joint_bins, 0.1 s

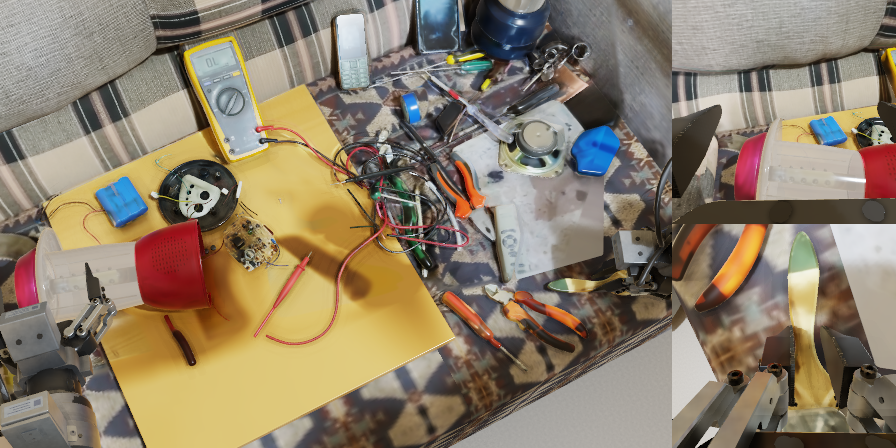R joints 4 11 -99 78 42 18 -27, 282 -451 7, 21 42 -88, 89 -45 0, 20. L joints 76 -80 -30 -115 -5 25 5, 534 215 238, 94 -13 -30, -15 -99 -2, 98. Camera 123 51 1076, 35 -18 -92, -45 -89 0

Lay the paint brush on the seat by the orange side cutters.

126 128 130 128 127 128 128 97 128 128 128 128 128 128 128 255
